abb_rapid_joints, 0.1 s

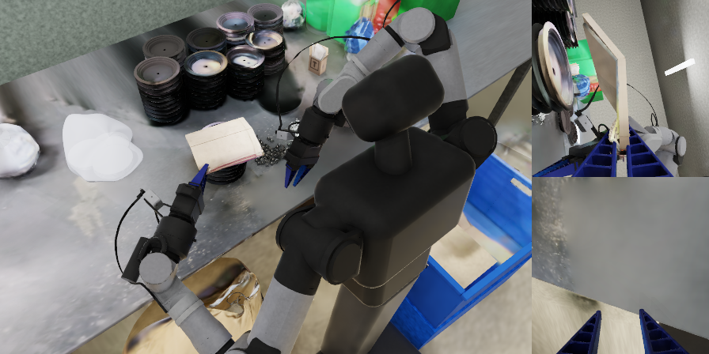R joints 44 -168 -57 -119 28 -23 132, 279 34 56, -2 50 -86, 2 -86 -50, 37. L joints 13 45 33 -113 146 61 82, 343 265 231, 60 -78 19, -19 9 98, 10. Camera -265 529 987, 51 -38 -78, -60 -80 0
T_ROB_R: MoveAbsJ [44.4,-167.6,-56.9,-118.8,28.4,-23.4,132.4], vmax, fine, tool0;
T_ROB_R: g_MoveTo 36.8;
T_ROB_L: MoveAbsJ [13.1,45.0,33.0,-112.7,145.5,61.1,82.0], vmax, fine, tool0;
T_ROB_L: g_MoveTo 9.8;

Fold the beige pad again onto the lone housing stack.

T_ROB_R: g_MoveTo 38.1;
T_ROB_L: MoveAbsJ [1.7,49.1,23.3,-109.0,141.0,52.4,81.0], vmax, fine, tool0;
T_ROB_L: g_MoveTo 0.0;
